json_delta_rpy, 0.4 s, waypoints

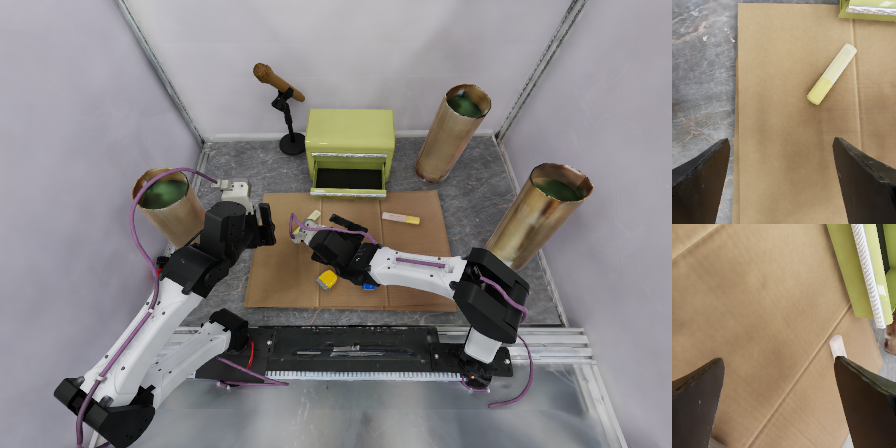R 283 30 93, 75 23 -62, 65 -42 63, 83. L 247 253 207, 83 2 -55, 6 -100 6, 75. Camera -98 6 853, 49 7 -87, 8 -100 -3

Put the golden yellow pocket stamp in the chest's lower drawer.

{"right": {"position": {"x": -47.6, "y": 23.3, "z": 12.9}, "rotation": {"roll": 17.6, "pitch": 10.0, "yaw": 1.6}, "grip": 0.99}, "left": {"position": {"x": -82.4, "y": 1.4, "z": -64.4}, "rotation": {"roll": 5.2, "pitch": 5.9, "yaw": 2.5}, "grip": 0.89}}
